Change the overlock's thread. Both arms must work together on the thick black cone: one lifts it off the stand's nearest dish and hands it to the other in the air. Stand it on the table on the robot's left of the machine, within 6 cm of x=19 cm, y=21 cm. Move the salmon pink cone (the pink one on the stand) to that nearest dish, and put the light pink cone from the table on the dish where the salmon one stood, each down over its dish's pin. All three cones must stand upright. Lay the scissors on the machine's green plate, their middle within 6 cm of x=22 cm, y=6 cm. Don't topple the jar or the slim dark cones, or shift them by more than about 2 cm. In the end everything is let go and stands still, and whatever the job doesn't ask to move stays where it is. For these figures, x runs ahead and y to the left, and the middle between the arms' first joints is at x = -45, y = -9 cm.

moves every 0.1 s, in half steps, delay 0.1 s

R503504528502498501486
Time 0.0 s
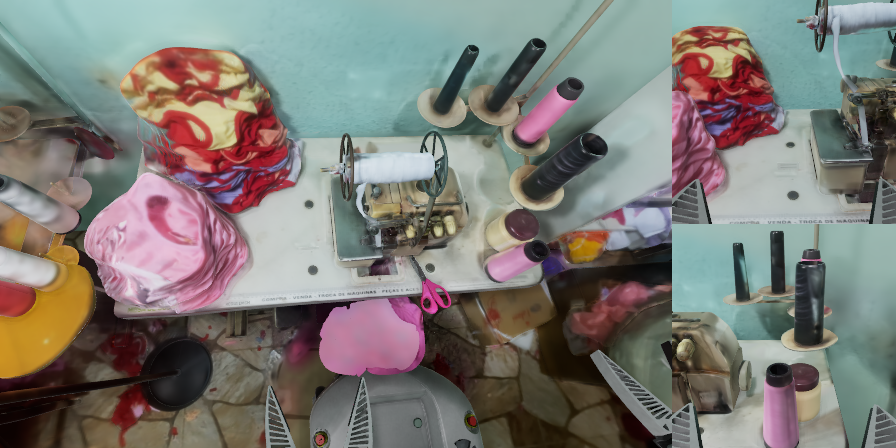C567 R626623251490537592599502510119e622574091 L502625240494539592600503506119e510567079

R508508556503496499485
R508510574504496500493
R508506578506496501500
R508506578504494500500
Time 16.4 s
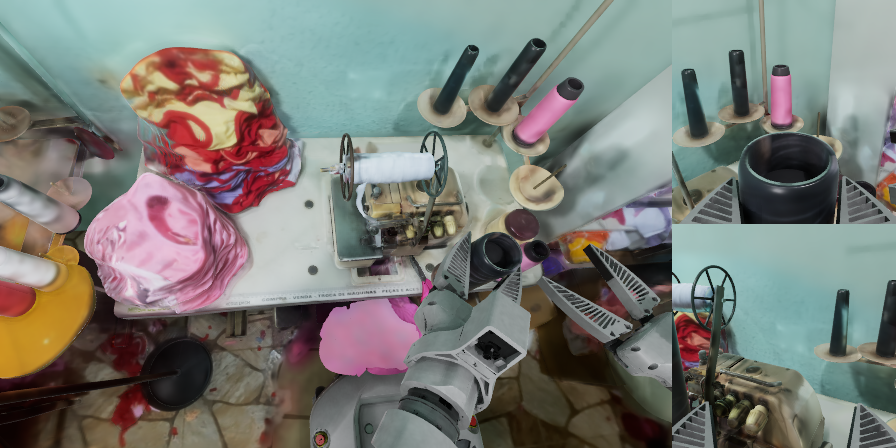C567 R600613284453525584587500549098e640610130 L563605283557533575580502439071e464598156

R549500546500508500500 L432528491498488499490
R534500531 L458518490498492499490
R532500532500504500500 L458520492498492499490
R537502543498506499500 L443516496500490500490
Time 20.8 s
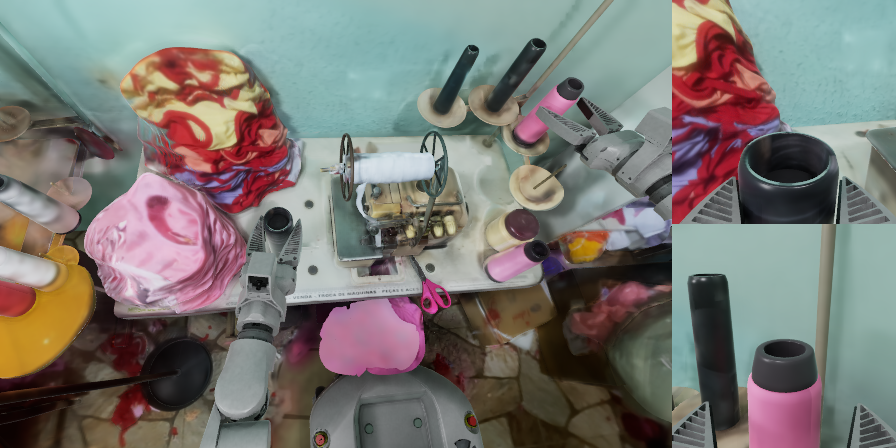C567 R631621375471525592596500530098e636602212 L482659317507535593600501492071e472605154

R498498519 L490496507
R497500516 L491496505
R498498514 L491498505
R501500513 L491500505
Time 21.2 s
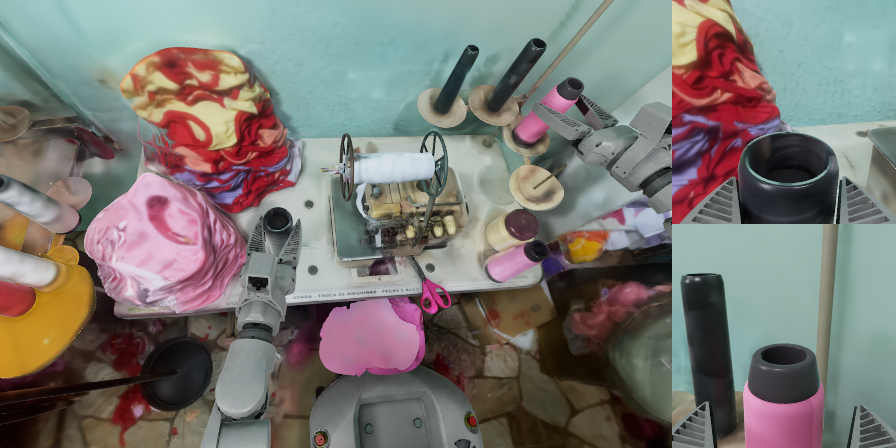C567 R630621378471525592596500530098e635600215 L482659318507534594600501492071e472605154

R501498513 L492500503
R499498513 L492502503
R500498511 L492502503
R501498507 L490502502
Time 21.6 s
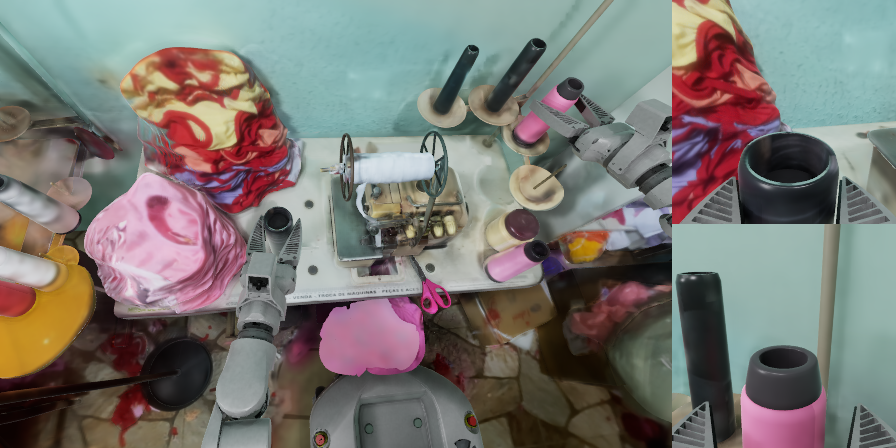C567 R629622380471525592596500529098e635598217 L482659318507534594600501492071e473605155

R503498503 L491502500
R501498503 L491502500
L491502500
L491502500
L491502500
L491502500
L491502500
R502500501500502500460 L491502500500496500530
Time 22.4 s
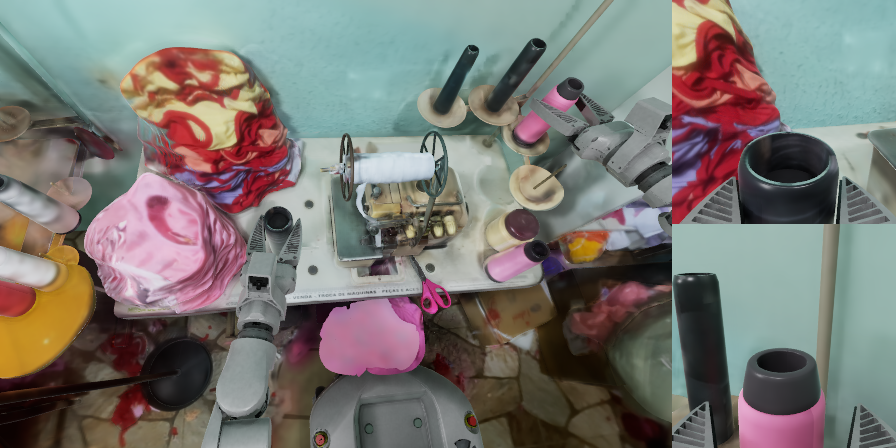C567 R629621380472525593596500529098e634598217 L482659318507534594600501492071e473605155

R500500500500502500460 L491502500500496500530
R498500499500500500460 L491502500500498500528
R501504498498500499460 L490496502500498500506
R501504498498500499460 L494494504
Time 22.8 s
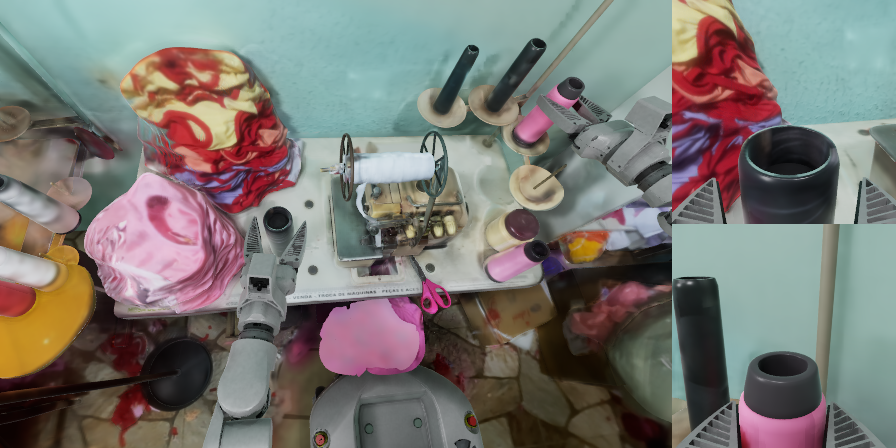C567 R629621380472525593596500529062e634598217 L481660318506534594600501493098e473605155

R501502498500500500460 L497494503
L499496502
L498496475
L497494448
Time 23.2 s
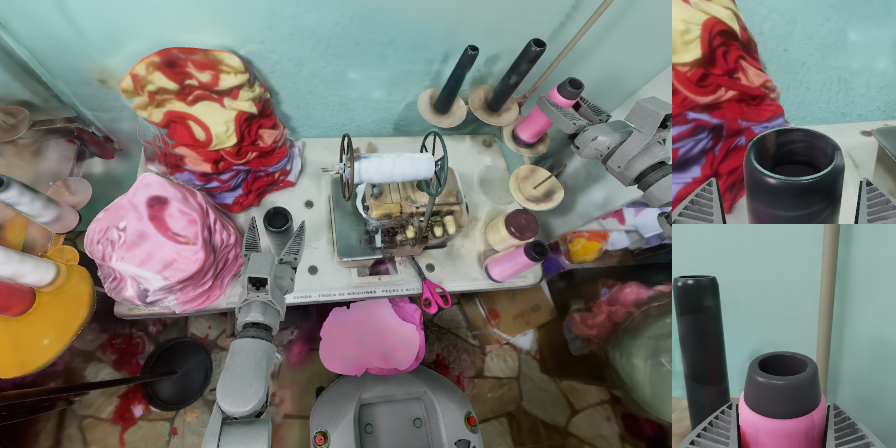C567 R629621380472525593596500529062e634598217 L482659317506534594600501493098e472605152

L492500426
L494502421
L496502421
R500494500 L504496423497508503500
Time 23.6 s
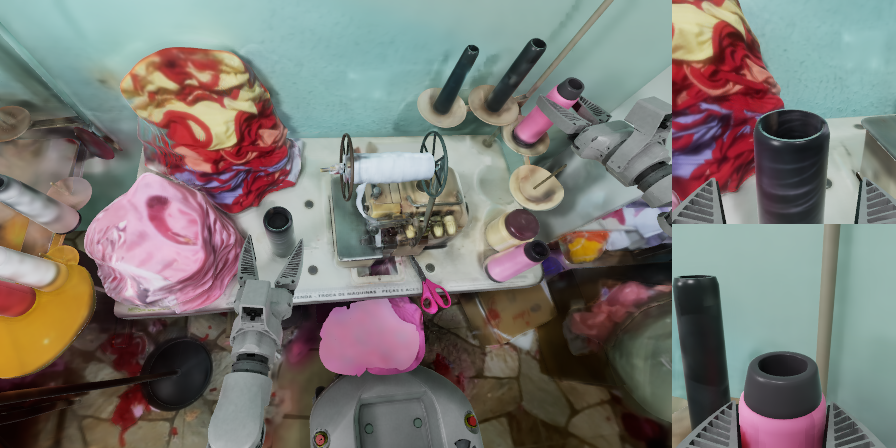C567 R629621380472525593596500529062e634598217 L480658303506534594600501493098e470602140

R500486500 L510488424494514504500
R502480501 L512488431492516503500
R504466502 L523488440487522505500
R504456502 L531480450483530508500
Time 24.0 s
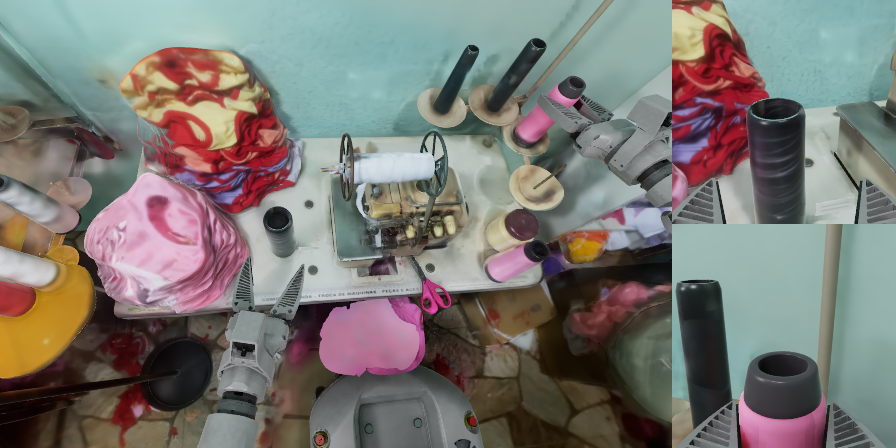C567 R629619380472526593596499529062e635598217 L483654290516538591598503482098e465594131

R503442503 L536472455485536509500
R505434504 L533472456485536509500
R505426504 L533474456482534510500
R506426505 L534472458482534510500
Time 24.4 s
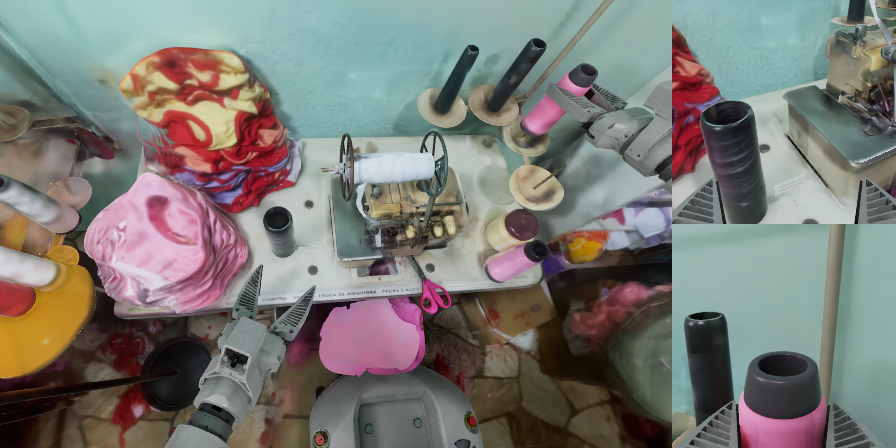C567 R628609380472526592596499529062e636597218 L490648281535549580591505458098e456582131

R506426505 L534470458483536508500
R507426503 L532470458485536509500
R505434502 L530472459484534510500
R505440504 L529472460482532510500
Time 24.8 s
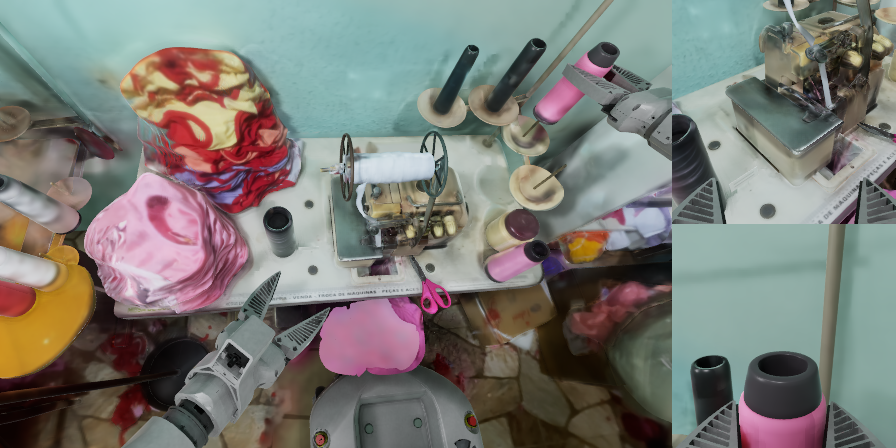C567 R628598380472526592596499529062e636595220 L497642272550559564577503436098e449570136

R506450505 L523476469488526508500
R507456503 L514478478490522507500
R505470502 L505488489494512504500
R505480502 L497492501e498500504
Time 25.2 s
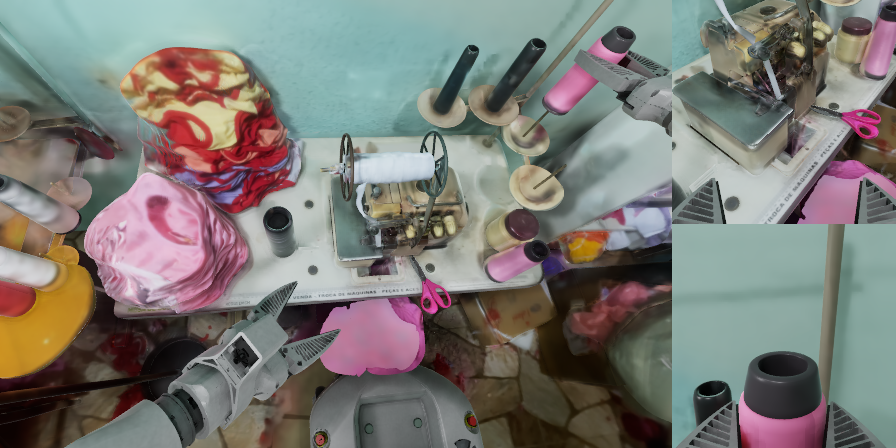C567 R629592380472526592596499529062e637593222 L501638267556565551566501425098e445563141

R505486502 L497498501e502508496
R505486502
R503486503
R503486503
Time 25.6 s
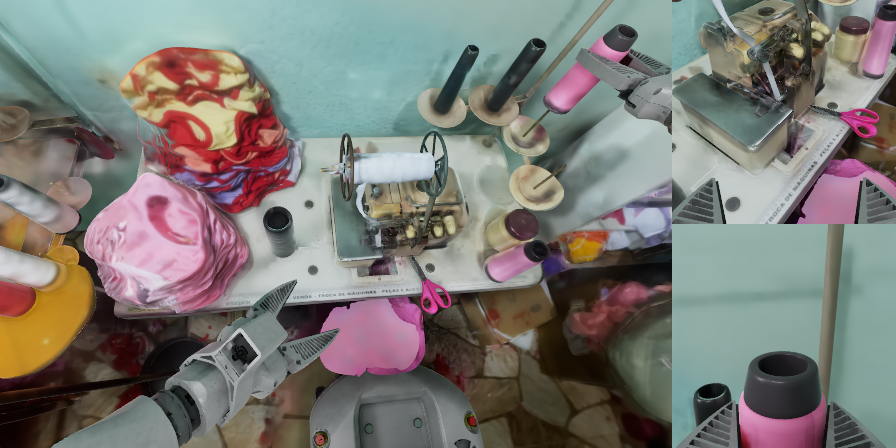C567 R629592380472526593596499529062e637593222 L501637267556565551567501425098e445563142

R504492502
R502496501
hold
hold
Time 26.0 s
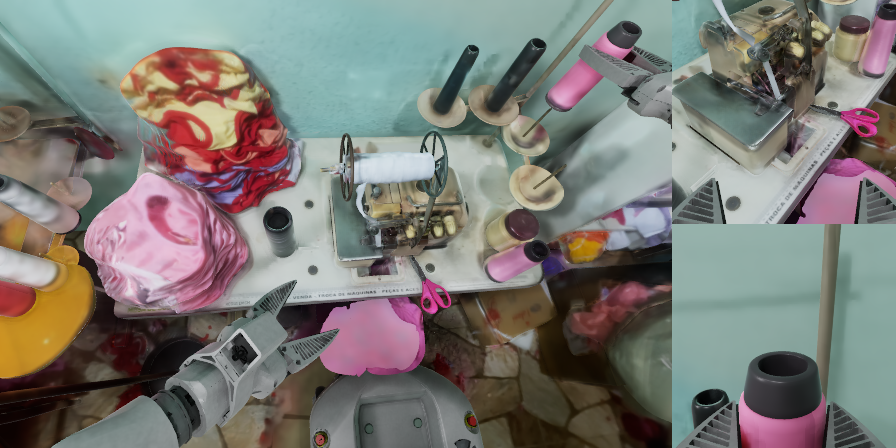C567 R629591380472525593596500529062e637594221 L501637267556565551567501425098e445564142

hold
R500502471 L515508500500494500500
R500504443 L533516500500488500500
R497518424 L548518495498488499500
R498524422 L551518494498488499500
R498522422 L549516498500486500500
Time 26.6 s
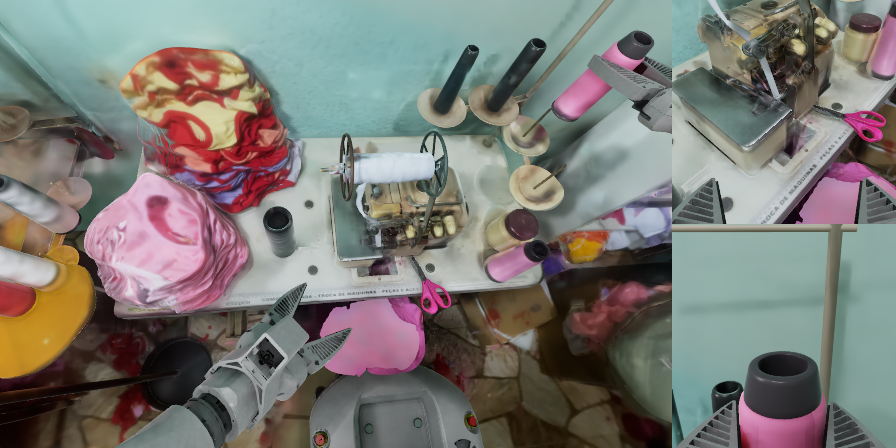C567 R629589368472524593596500529062e639600214 L508641267551566555573501431098e447567140

R498520446 L533510500501490498500
R496520446 L538510499499490497500
R497516435 L548518500498486499500
R495518428 L555516499500486500500
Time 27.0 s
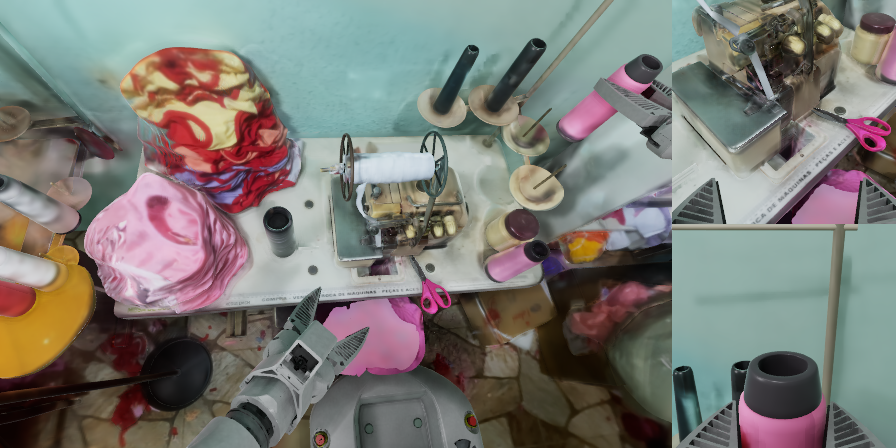C567 R629590356473524593596499528062e640606205 L516645267546567559578501438098e449574140

R496520441 L559516500500484500500
R497518453 L565520501500480500500
R498514466 L553512504501484498500
R497518477 L553510504501486498500
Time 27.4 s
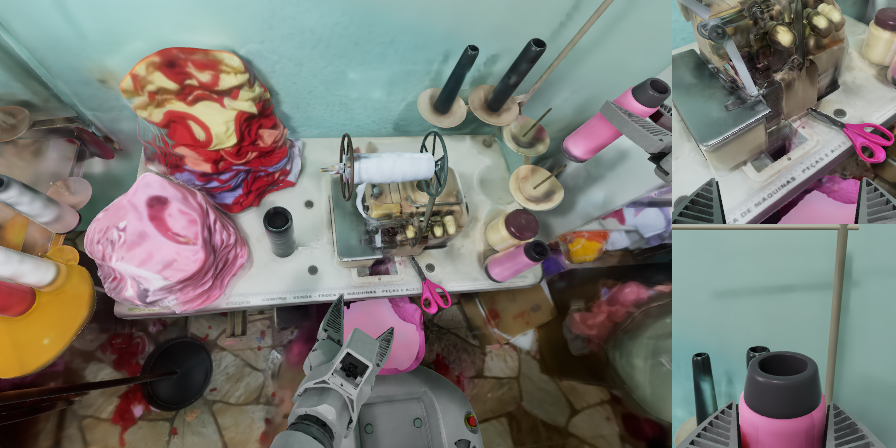C567 R629592347472524593596499529062e640610197 L528650266538567563585501447098e456586141

R498522484 L560520503500482500500
R499520488 L554512502501486498500
R498520495 L550508505501484498500
R501524498 L556520503500480500500
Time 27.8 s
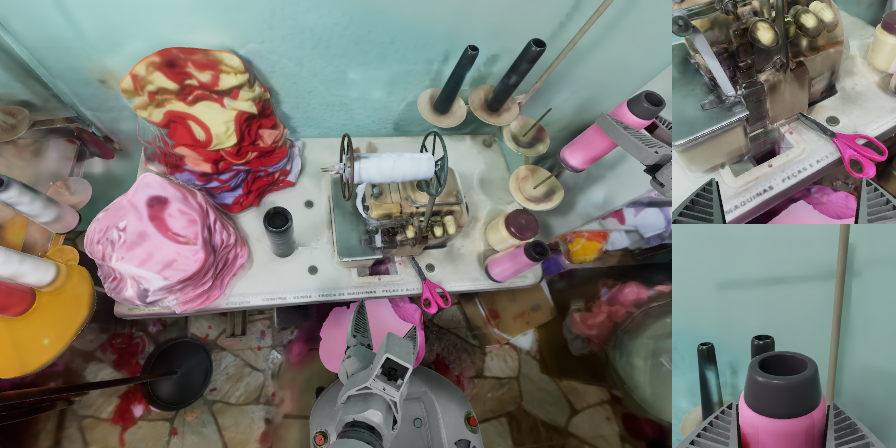C567 R628595344472525593596500529062e640612194 L538655266530568567590502457098e465598144

R501522498 L551514503499486497500e545540518
R500524500 L549514504501484498500e542534519
R500526500 L555522505500480500500
R498526499 L549516504499484497500
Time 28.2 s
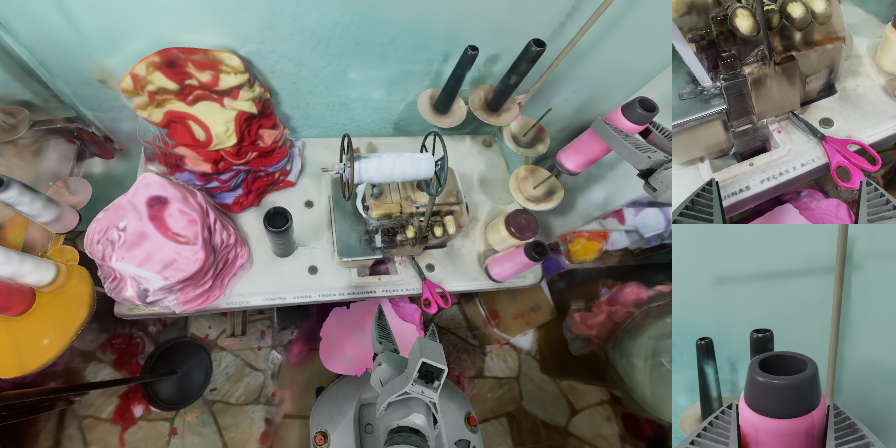C567 R629599345473525593596500528062e640612192 L550659265523569569595501468098e477607146

R495530498 L545518507501484498500
R494538499 L553530504499480502500
R492536499 L549524504498484499500e560526512
R492552499 L543522506499484497500e558520509
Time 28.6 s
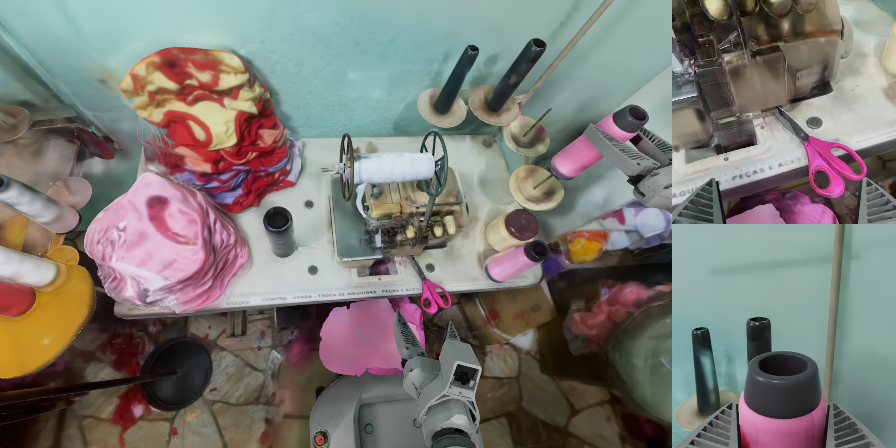C567 R630604345473525593596500528062e639614189 L560664266515569571598502478098e490614148

R492568499 L545530507501482498500
R491574496 L547530504501482498500
R491562496 L538528504501482498500e576514488
R491550496 L533526504498484499500e575510484
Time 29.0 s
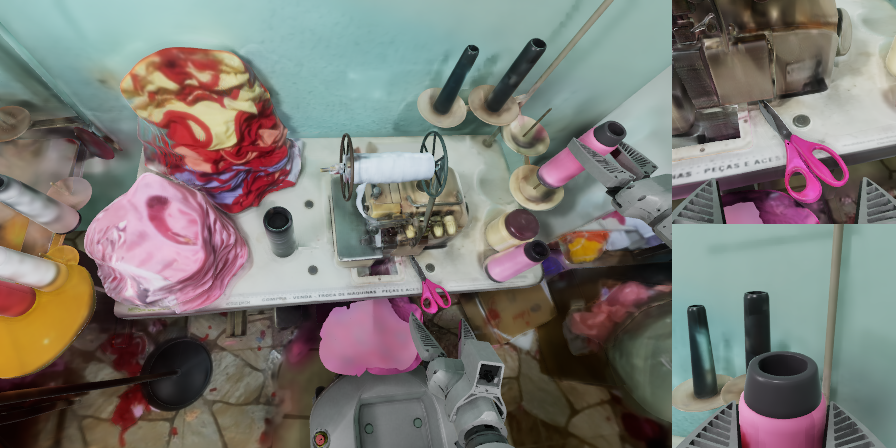C567 R630615345473525593596500528062e638615186 L567669268506568573599502490098e502617148

R491542496 L537528497497488497500
R490534498 L527520499499490497500
R490526498 L515516500500492500500e542500484
R488520497 L513514501500494500500e544498480
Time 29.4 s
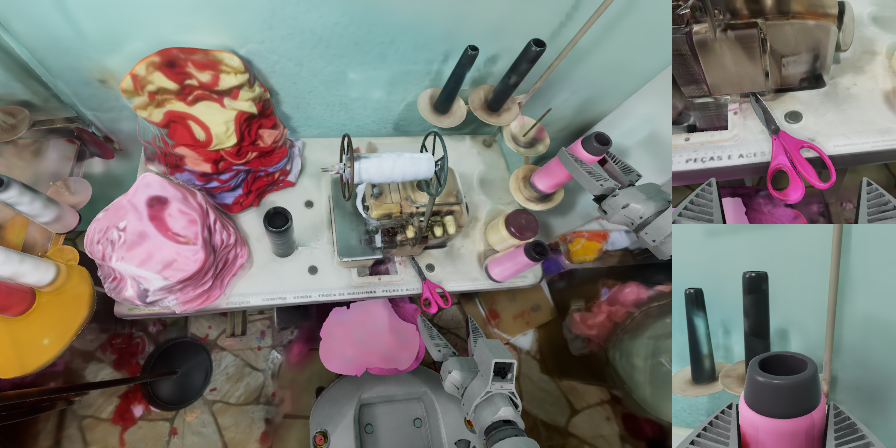C567 R630621345473525593596500528062e638615184 L573673268501568573600502496098e512618147

R489516495 L515516496499494497500
R491512496 L508514497498494499500
R490512498 L507510499
R490512498 L507508499500496500500e527496488
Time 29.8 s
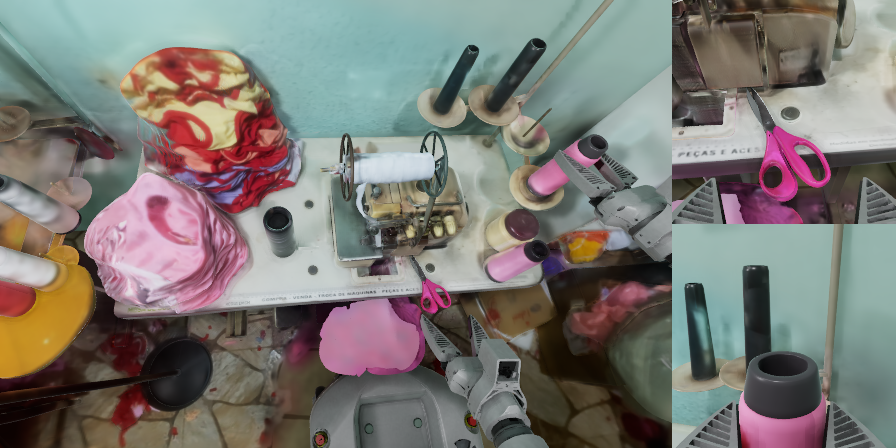C567 R630622345473525593596500528062e637616183 L576675267500569572600501499098e518618145

R490510498 L506506501e531496485
R490510498 L511512496499496497500
R490510498 L503510499
R488508497 L498506499
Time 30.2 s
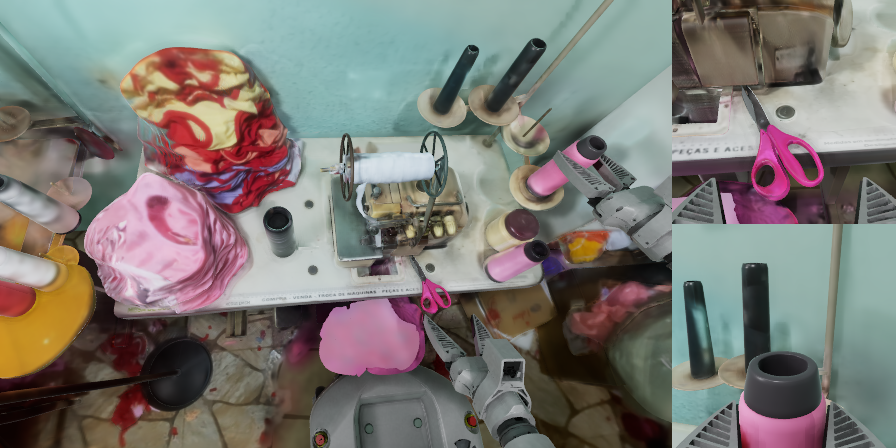C567 R630623345473525593596500528062e637616183 L577676268499569573600501500098e522617143

R489506495 L496504500
R491506496 L496504500
R490506498 L496504500
R492504499 L496502498
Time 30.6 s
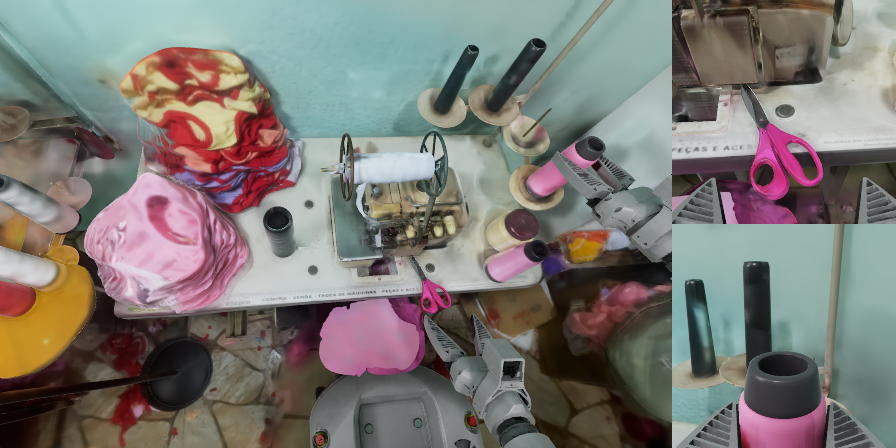C567 R629623345473525593596500528062e637616183 L577676268499569573600501501098e522617143

R496504498
R498504499
R498504499
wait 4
R498502499498500499539 L499504506
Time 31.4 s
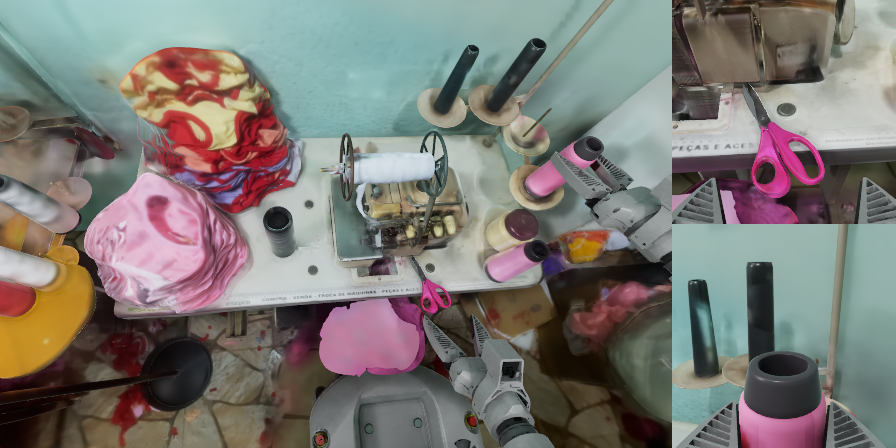C567 R629623345473525593596500528062e637616183 L577677268499569573600501501098e522617144

R498502499498500499539 L499510513
R509496475500500500534 L503514519
R518482455500500500509 L505516522
R523484436 L505516522
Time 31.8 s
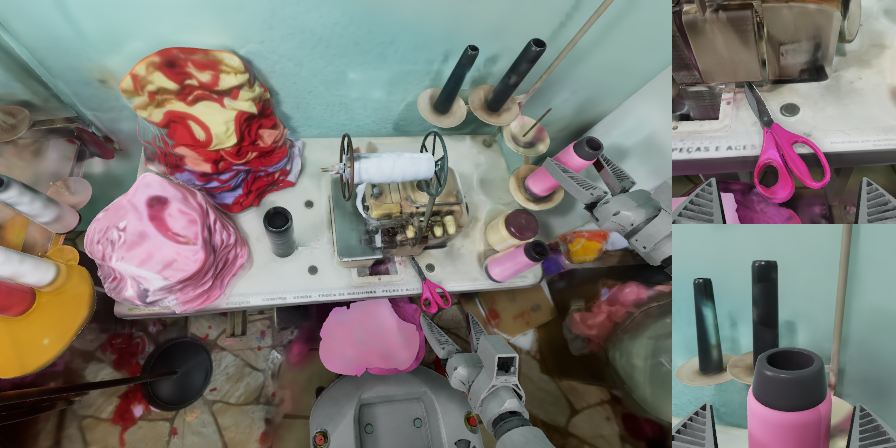C567 R629622340472525593596500529098e638616179 L576679271498569573600502501098e522618146

R521486428 L505516522
R521490430498498499500 L506514520
R510502430495494498500 L507514519
R503508427493492497500 L508516517
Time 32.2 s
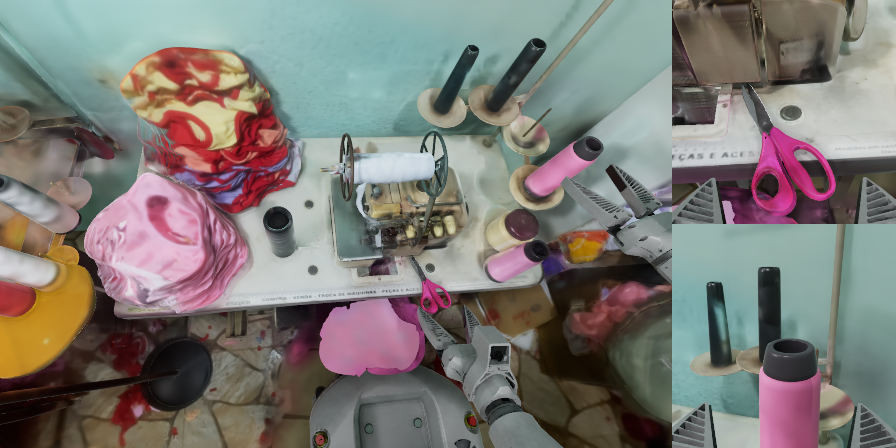C567 R632620327470527592595500531099e641617168 L576682274498569573600502502098e522618149

R500510428493492497500 L506516516
R494518431491488496500 L507514514
R485526432489486495500 L506514511
R486528434490486493500 L507514510
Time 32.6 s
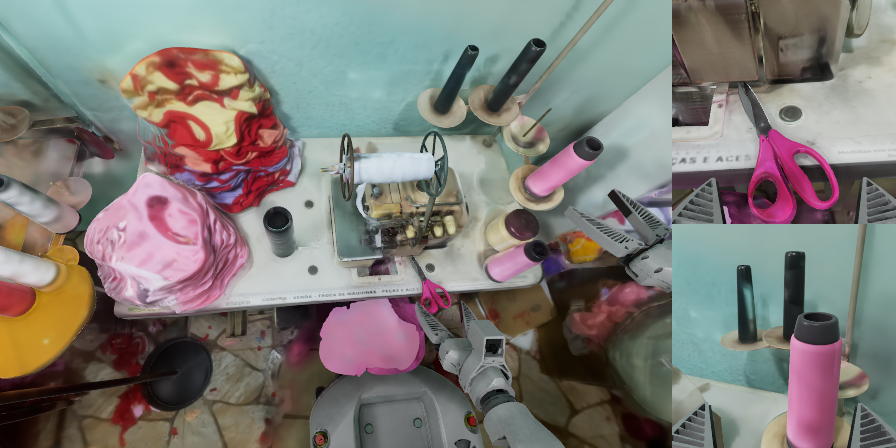C567 R629624313463533587592500539099e646616159 L576686277498569573600502501098e522618151

R484528433490486493500 L505512509
R484528433489486495500 L506510507
R483528435489486495500 L506510505
R491532443491488496500 L506510505
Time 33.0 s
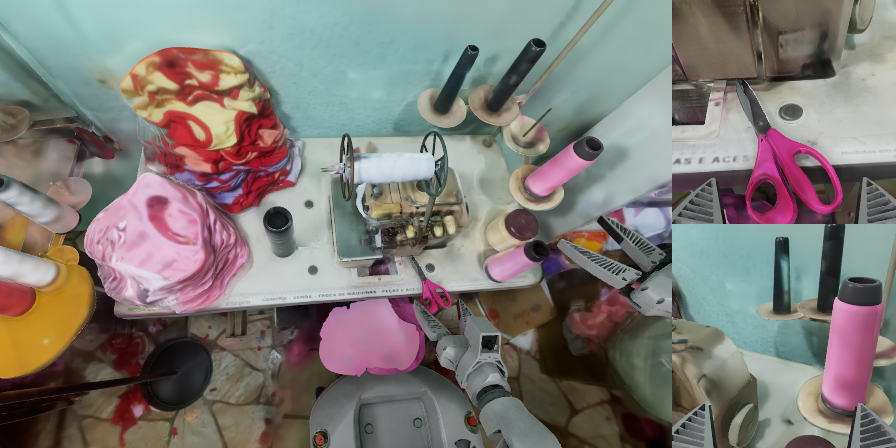C567 R625629300456540580587500548099e651614151 L576688278498569573600502501098e522618153

R497534453494490495500 L506508505
R501528463495494496500 L507506503
R504522471497496497500 L506504501
R505512480 L506502501
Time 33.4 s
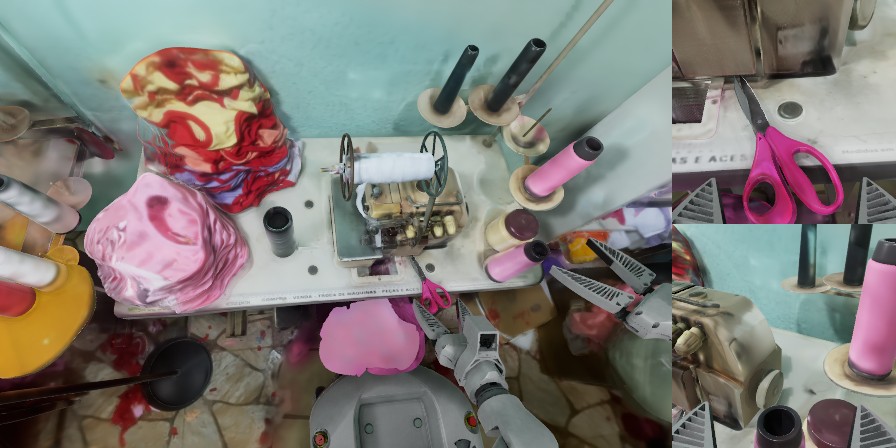C567 R623636292452544576585501553099e653612146 L576689279498569573600502501098e522618154

R508510488 L505504502
R512512492 L505504502
R511512494 L505504502
R511508496500500500500 L506504501
